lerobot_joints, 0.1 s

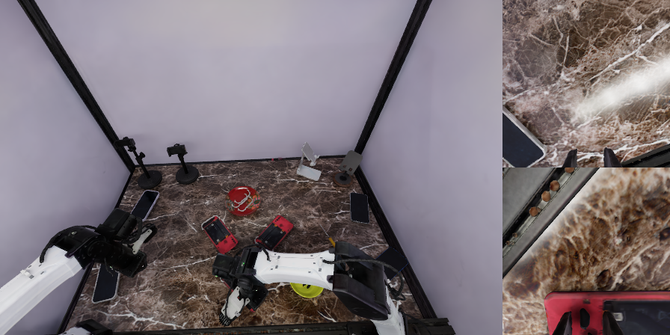R joints 74 121 89 -55 -6 -64, 113 -11 25, -10 7 -99, 71 71 -2, 24. L joints -22 67 55 -68 0 3, 194 317 132, 15 -7 -99, -43 -90 0, 24. Camera -63 -41 826, 68 0 -73, -3 -100 -3
{"right_j1.pos": 74.3, "right_j2.pos": 121.4, "right_j3.pos": 88.9, "right_j4.pos": -55.5, "right_j5.pos": -6.4, "right_j6.pos": -64.2, "right_grip.pos": 26, "left_j1.pos": -22.4, "left_j2.pos": 67.1, "left_j3.pos": 54.9, "left_j4.pos": -67.8, "left_j5.pos": 0.0, "left_j6.pos": 2.6, "left_grip.pos": 25}

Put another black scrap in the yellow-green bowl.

{"right_j1.pos": 74.3, "right_j2.pos": 121.5, "right_j3.pos": 88.7, "right_j4.pos": -55.2, "right_j5.pos": -6.4, "right_j6.pos": -64.6, "right_grip.pos": 0, "left_j1.pos": -22.4, "left_j2.pos": 67.1, "left_j3.pos": 54.9, "left_j4.pos": -67.8, "left_j5.pos": 0.0, "left_j6.pos": 2.6, "left_grip.pos": 26}
